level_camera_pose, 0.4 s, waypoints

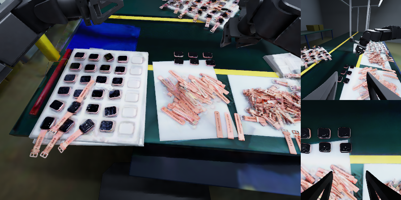R 296 322 428, 3 94 35, 100 -1 -6, 56. L -84 165 398, 98 -1 22, 22 0 -98, 48. Base. Camera 464, 0 86 51, 100 0 0
R574580357503594535600499494056 L479541349598499522522500402048 B500500500

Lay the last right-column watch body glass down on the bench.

done
